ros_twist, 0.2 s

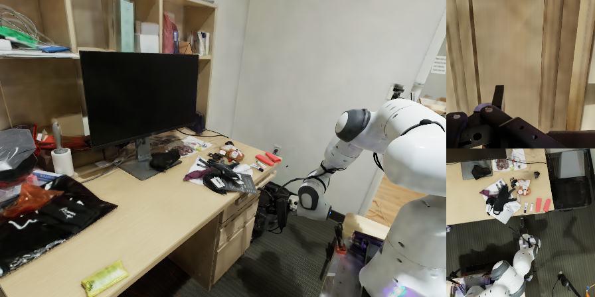R 429 521 -124, 4 97 -26, 2 26 97, 88. Camera -580 163 603, 78 47 -42, 55 -83 11

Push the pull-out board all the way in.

twist: {linear: {x: 0.007, y: 0.119, z: -0.001}, angular: {x: 0.05, y: 0.01, z: 0.00}}
gripper: {position: 0.088}
